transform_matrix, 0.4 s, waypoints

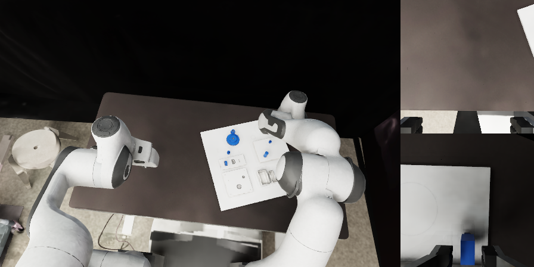R 659 -328 39, 0 0 -100, 35 -94 0, 26. L 332 253 310, 1 0 -100, -1 -100 0, 78. Camera 40 1 1189, 44 3 -90, 10 -100 1
right matrix: 0.938 0.348 0.000 0.659 0.348 -0.938 0.002 -0.328 0.001 -0.002 -1.000 0.039; gripper: 0.026
left matrix: 1.000 -0.007 0.013 0.332 -0.007 -1.000 -0.003 0.253 0.013 0.003 -1.000 0.310; gripper: 0.078

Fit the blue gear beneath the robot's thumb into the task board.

right matrix: 0.938 0.345 0.003 0.662 0.345 -0.938 -0.001 -0.328 0.002 0.002 -1.000 0.031
